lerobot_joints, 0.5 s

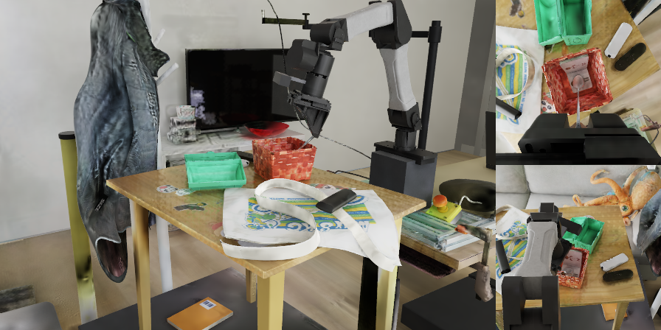R joints 5 112 98 -62 8 29, 389 35 115, 24 -12 -96, -42 -91 0, 6. Camera 1140 924 367, -50 -82 -28, -85 52 0
{"j1.pos": 5.4, "j2.pos": 112.1, "j3.pos": 97.7, "j4.pos": -62.3, "j5.pos": 8.0, "j6.pos": 29.3, "grip.pos": 8}

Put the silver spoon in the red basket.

{"j1.pos": 5.4, "j2.pos": 112.2, "j3.pos": 98.1, "j4.pos": -62.3, "j5.pos": 7.9, "j6.pos": 29.2, "grip.pos": 37}
